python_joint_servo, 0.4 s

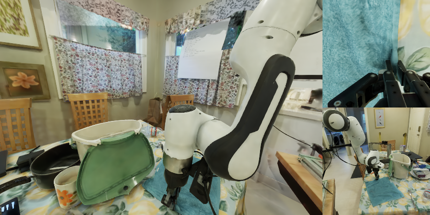R joints 4 46 9 -114 -19 160 36, 560 146 15, 0 0 -100, 11 99 0, 9. Camera 495 430 436, 39 -88 -27, -91 -41 4
arm.servo_j([0.063, 0.800, 0.155, -1.992, -0.337, 2.787, 0.621])
arm.gripper.move(0.009)

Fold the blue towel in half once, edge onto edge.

arm.servo_j([-0.351, 0.760, 0.481, -2.169, -0.234, 2.906, 0.359])
arm.gripper.move(0.000)
